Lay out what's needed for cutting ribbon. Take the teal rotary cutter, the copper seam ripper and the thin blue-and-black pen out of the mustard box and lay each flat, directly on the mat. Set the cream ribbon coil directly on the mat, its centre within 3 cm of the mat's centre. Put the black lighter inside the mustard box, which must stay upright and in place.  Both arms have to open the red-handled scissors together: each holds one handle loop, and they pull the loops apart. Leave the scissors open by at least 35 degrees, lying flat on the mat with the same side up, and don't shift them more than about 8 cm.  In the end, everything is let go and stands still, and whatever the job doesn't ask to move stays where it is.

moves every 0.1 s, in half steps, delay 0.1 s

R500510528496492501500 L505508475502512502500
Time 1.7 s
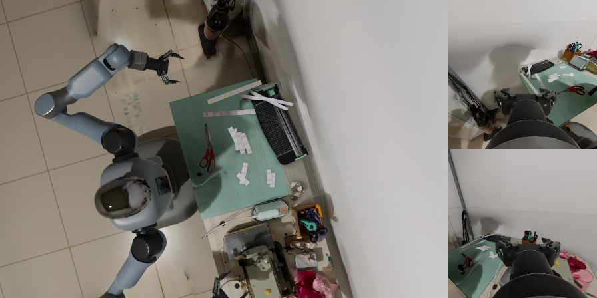C588 R513905137575526561563499422103e377925104 L452945352582557493489503401104e316915307

R499518559490486503500 L508518449504524503500
R498520567490484503500e499446478 L509520444505524505500e499450520
R498522565490484503500e495432476 L507520447503524506500e499444522
R498530565489484505500 L507520445505524505500
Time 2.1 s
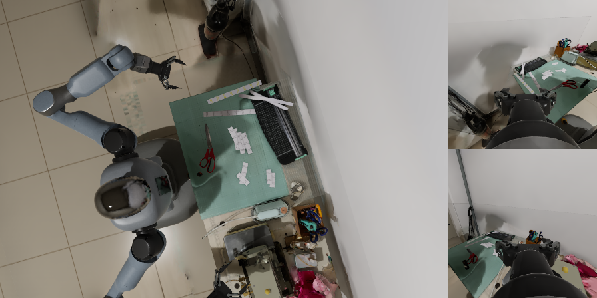C588 R514909147569531566570496429103e378919101 L453948342578560482473505404104e317911310

R497526575489482505500 L507520445505526505500
R498516547492490503500e508456485 L505512461502516504500
R496520545492490503495e504446485 L505514463502516504491
R493530555491486505495 L506518453504522503491e511472525
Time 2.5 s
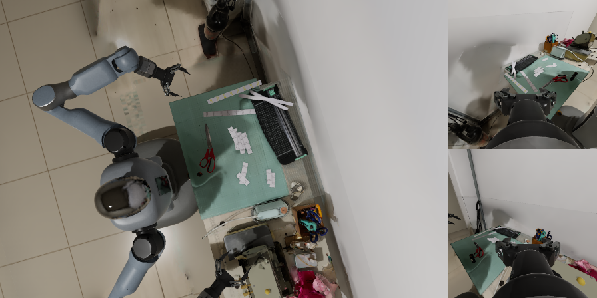C588 R513913158562537569576493435103e381911097 L454951335574562474461507408103e318906315

R491532574491480505500 L509520440505526505493e516470534
R496518545494488503500 L503514463502516504500
R493520543492490501489e518464486 L505512461502516502489
R493528553490486501490e528456482 L506518453502522504489
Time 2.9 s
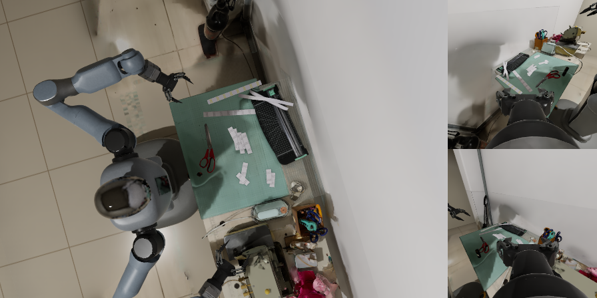C588 R513917168555541572582491443097e386905093 L456954326568565466449508415094e321903320

R485536572489480505492 L508520438503528506492
R491522543492488503500 L505512463502516504500
R491522541492490503489 L503512461502516504489
R490532552490486503490 L504516453504522503489
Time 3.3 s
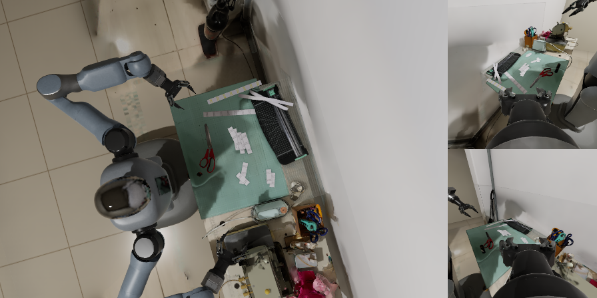C588 R511922178547547574587490451086e393899090 L457957318561568458437509423084e325901325

R484538568490480503493e558466479 L506520439505526505492
R489524542494488503500e535468488 L503512461502516504500
R487526540493490505489 L503512461502516504489
R486532550490486503489 L506518453502522504489
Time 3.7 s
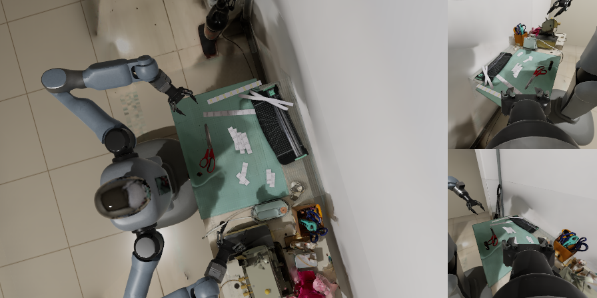C588 R509928188539553576591490460077e402895087 L458960309553570453427509432074e330900332

R480540565490482503492 L506520439502528504491
R489526540494490503500 L501512464502516504500
R485526538492488503490 L501512464502516504489
R484536548490486503490 L504518453504522503489
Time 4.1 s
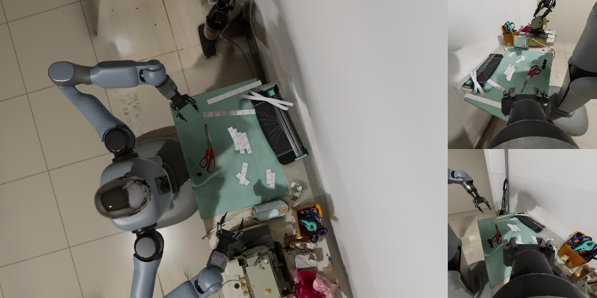C588 R506935198531558576595489470067e413894085 L459963301544573447418508443063e337899339

R479542561490482503493 L507520441505526505492
R484528536494488503500 L503512463502516504500
R484528536492488503489 L501512464502516504489
R482538547490486503489 L504518453502522504489
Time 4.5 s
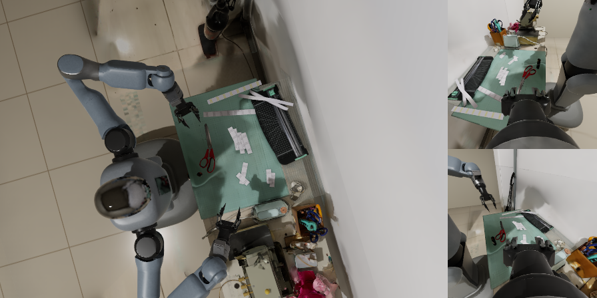C588 R503941207523563575597489480057e425893085 L461966292535575444411508455053e346897346

R477546557491482505492 L505520443505526505492
R484528532492490503500 L502512468502516504500
R486528532492490503490 L504512465502516504488
R481538545490486503490 L504518455502520504488
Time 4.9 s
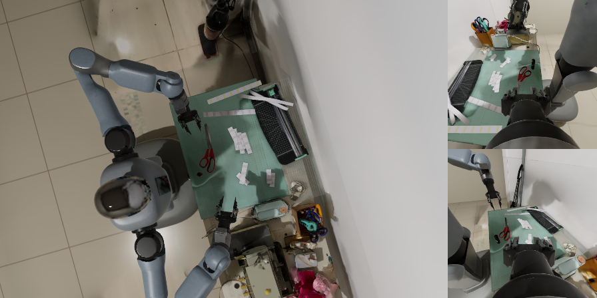C588 R500948215515567572599490489047e439893086 L462969284524577441405506469043e358896352

R475548554491482505492 L505522445505526505492
R486530530494490503500 L502514469502514504500
R485532528492490503489 L504512469502514504490
R481542541490486503490 L507518459504520503490
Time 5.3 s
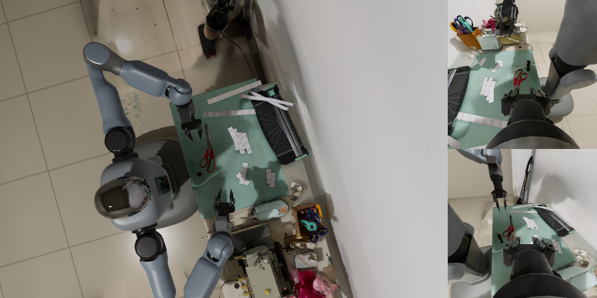C588 R496955223506572569600492499037e453894090 L463972275514579440402504482032e372895357

R474550552490482503493 L507520447504526503492
R485532528494490503500 L504514471502514504500
R485532528492490503491e554488529 L504514471502514504500
R480542537490486503491e574484545 L507520459505520505500
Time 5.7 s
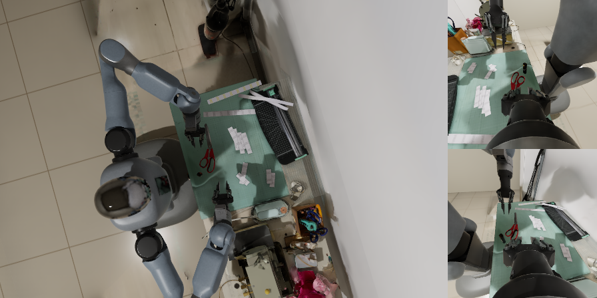C588 R492963231498576565599495509028e467895097 L464975267504581441400502496025e387895359

R475544543490484503494 L506520451505524505500
R487530528494490501500 L506514471504514503500
R489526522494492501500 L503508492
R490526519494492503500
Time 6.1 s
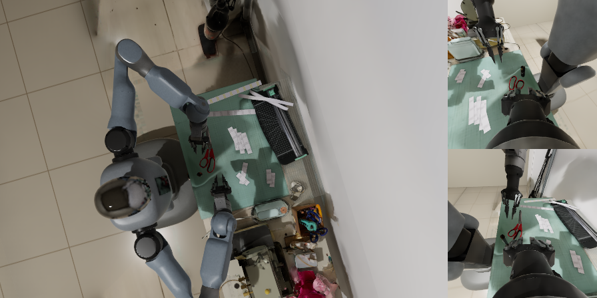C588 R488970238492579561598497518023e478893105 L465977260496582443400500507025e400895360

R489526522494492503500e541478537
R492522517494494501500e535472534
R496514513496496499500
R495512511498496500500
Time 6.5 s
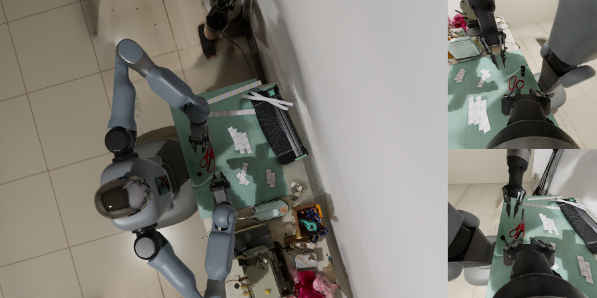C588 R486974242488581558597498523023e485890111 L465977260496582443400500507025e400895360

R495510509
R497510506498498502500e517470522
R497508506e517462524
R503508506498498498500
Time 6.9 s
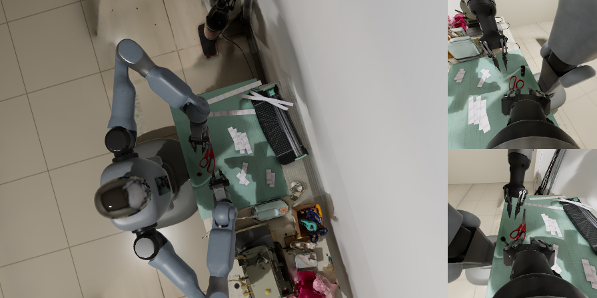C588 R485976243486581557597500524023e488888114 L465977261496582443400500507025e400895360

R499508506498496498500
R499506504
Re508480513
Re505480509
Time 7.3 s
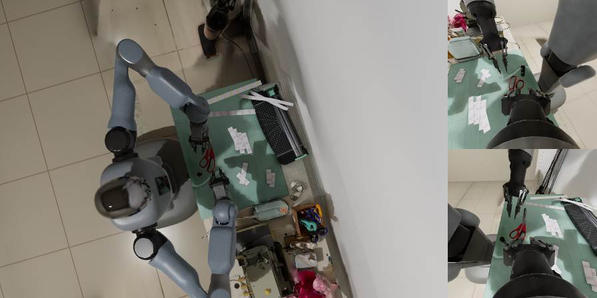C588 R484977244485582556597500526022e490885116 L465977260496582443400500507025e400895360

hold
hold
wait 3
R494522519 L497520478
R488544536 L494542456
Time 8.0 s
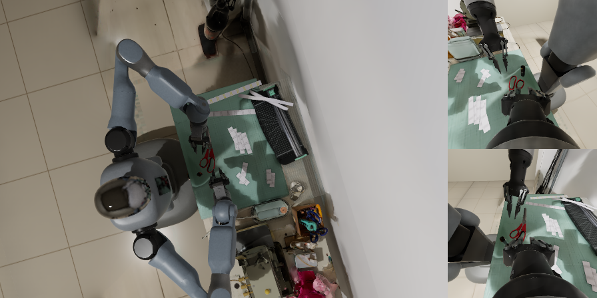C588 R485978245487582556597498525022e492884120 L466979259497582443400500506025e402895359

R480550537 L488546451
R487544528e533498552 L489540461
R493538521e526490547 L493536473
R498534512 L491532479
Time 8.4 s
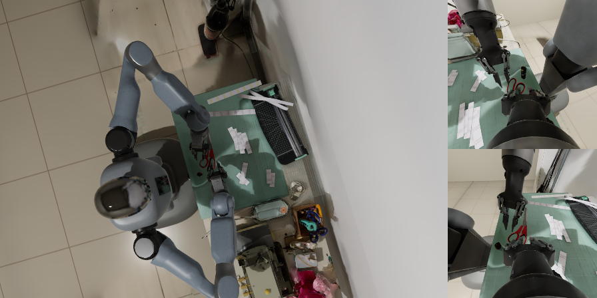C588 R482987252486582556597499526022e498886128 L464988251496582443400500507025e409898358

R499522508 L496522486
R497520504 L499518492e518488496
R498520502e508492519 L499518496e518486498
R498520500e509488521 L500516498
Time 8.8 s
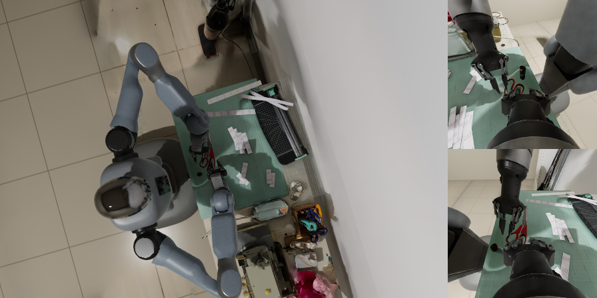C588 R481992253486582556597499526022e500886132 L463992249496582443400499507025e413898358

R500514500 L502512498
R502508502 L502508498
R500508502 L500508498
R498510500 L500508498
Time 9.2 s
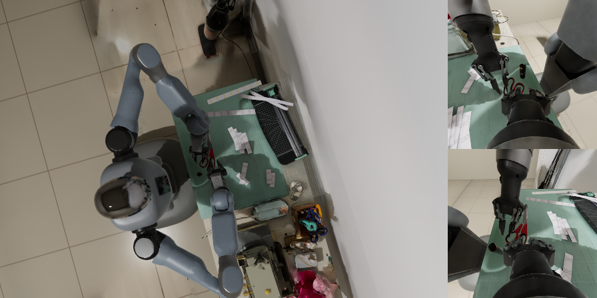C588 R482994254486582556597499526022e501885134 L464994249496582443400500507025e415898357

R498512500e506494513 L500510498e510490497
R498512500e506492515 L500510498e512488497
R502506500498502500477 L502504500500500498475
R502502500498502500477 L502498500498500498475
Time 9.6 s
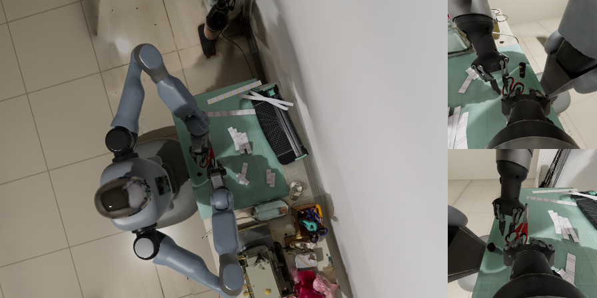C588 R481996253486582555597500525014e502885136 L463997249496582443400500507016e416897357

R500500502500500500486 L502496498498500500485
R498500498500500500493 L502500502500500500493
R500500498500500500493 L502500504502500500493
R498500498500500502493 L502500504502500500493
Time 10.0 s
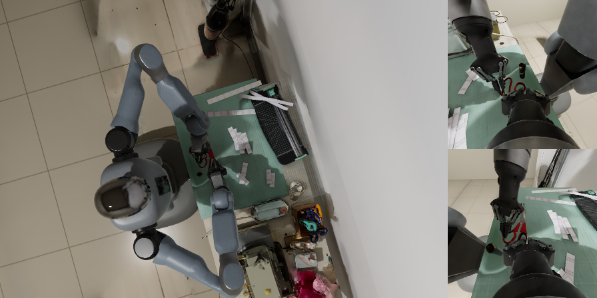C588 R482996254486582556597499525008e502885136 L463996248496582442400500507008e416897357

L502500504
hold
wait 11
R500502498498494500493 L497500504500506500493
R502502500498488500493 L493500507500512500493
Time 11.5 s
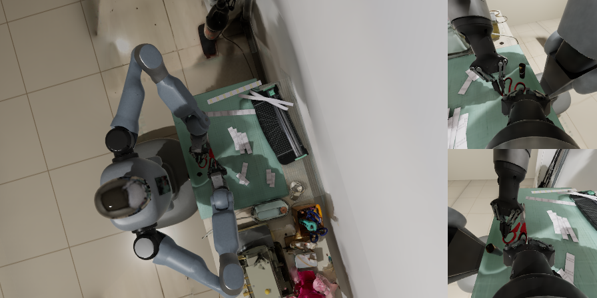C588 R481995254485582556596500526008e502884137 L462996248494582443400499509008e416897357

R508502503500484500493 L491502511500516498493
R510502503500484500493 L490502513500520498493
R510504503498482500493 L488502518502522500493
R513504504498480500493 L488502520502524500493
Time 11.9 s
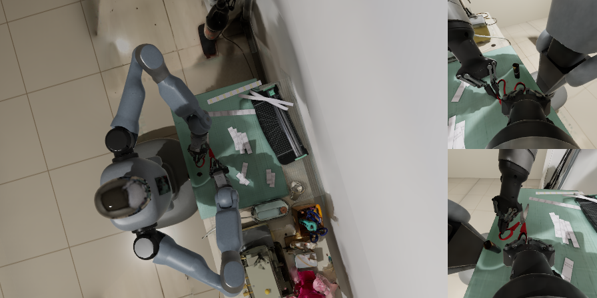C588 R483995255478582554593500538008e503883140 L459996250486582444403500524008e418896356

R513504504500480500493 L488502520502524500493
R512504502500482498493 L492502519500522500493
R508504499498488498493 L496502515500514500493
R506504499498490500493 L498504512502510500493
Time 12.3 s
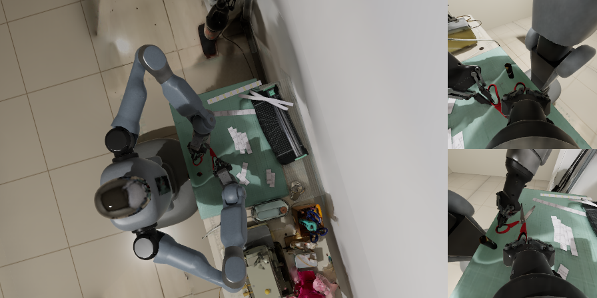C588 R485995256473582551588499548008e504881144 L456996253478581446407500538008e421895356

R502504500498488500493 L494504513502512500493
R504504499498488500493 L496504515500512500493
R502502498498492500493 L498502512500508500493
R502502500500492500493 L498502512502508500493
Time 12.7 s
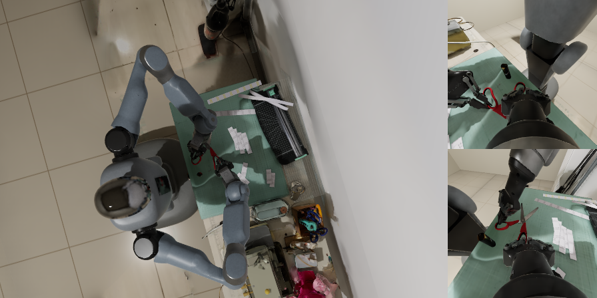C588 R486995257469582549584499554008e505881147 L455996254474581448411500545008e422894355

R502504500500490500493 L496504513502510500493
R502504498498490500493 L498504512502510500493
R499504496 L499504508
R498502496 L501502506
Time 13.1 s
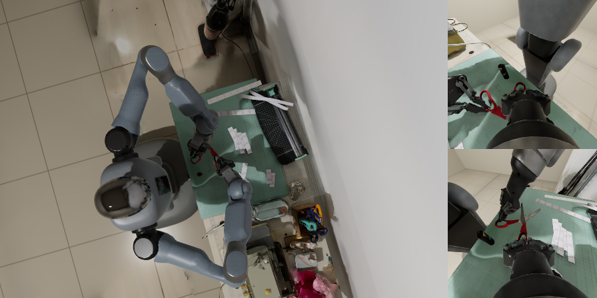C588 R486995257467582547582499558008e506880149 L454996255471582450413500550008e423894355

R496502497 L501502506
R496502497 L501502506
R496502497 L501502506
R496502497 L501502506
R496502497 L501502504
R496502497 L501502504
R496502497 L501502504
R498502496 L501502504
R498502496 L501502504
R496502497 L501502504
R496502497 L501502504
R496502497500500500514 L501502504500500500514
R496502497500500500512 L501502504500500500514
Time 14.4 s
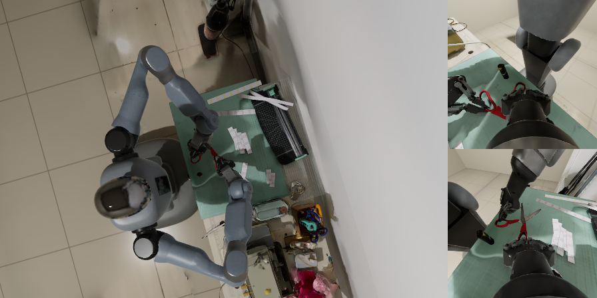C588 R486996257467582547581499558009e506880149 L454996256471582451414500550009e423894355

R498500500500500502509 L500500500500500500512
R502498504 L495496495
R505498505 L495496495
R501498504 L497498494
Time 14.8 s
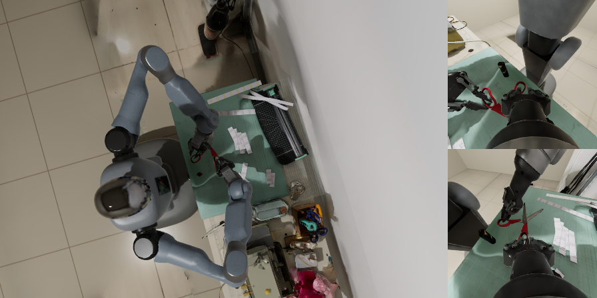C588 R486996256466582546581500558018e506880149 L455996257472582451413500550021e423894355

L498498496
R502466500499498496500 L502466498498498500500
R506432497497494490500 L504432498498494500500
R528414480491488479500 L533418494498484496500
